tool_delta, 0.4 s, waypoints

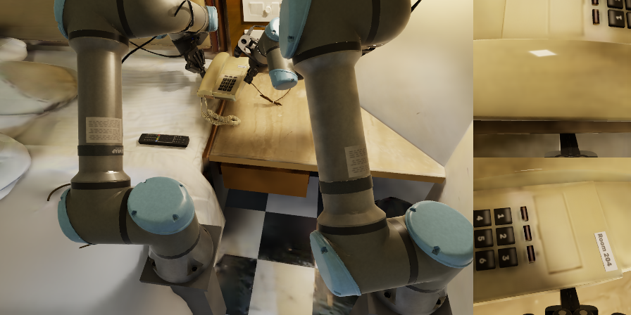R -15 724 1045, -34 81 48, 48 -29 83, 0. L -185 736 1097, 35 93 -12, -30 -1 -95, 0. Camera 1023, -6 74 67, 100 8 0

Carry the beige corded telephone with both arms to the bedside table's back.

R483507487500501500500 L532496508500501501500
